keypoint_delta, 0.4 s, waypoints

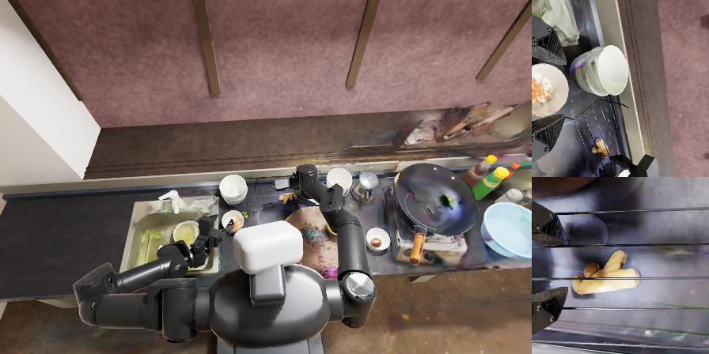R 151 1326 774, -2 99 17, -14 -17 98, 51. L -199 1160 573, 28 46 84, 95 0 -31, 63. Camera 1353, -1 83 56, 100 1 0

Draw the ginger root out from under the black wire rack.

R482502497495499504496500495 L500500500495500501504500499
